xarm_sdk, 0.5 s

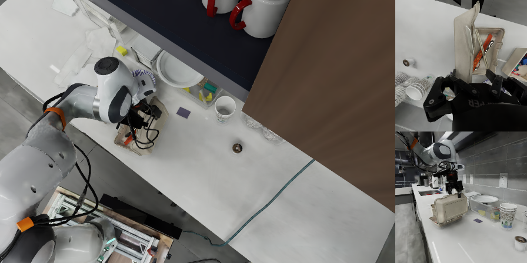R 514 -22 174, 0 -15 -99, -4 99 -15, 88. Camera 270 -346 1125, 26 11 -96, 39 -92 0
arm.set_servo_cartesian([513.8, -21.5, 173.7, -171.5, -0.2, -177.9])
arm.set_gripper_position(846)

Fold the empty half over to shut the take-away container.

arm.set_servo_cartesian([504.9, 31.3, 159.2, -183.7, 0.0, -177.4])
arm.set_gripper_position(850)
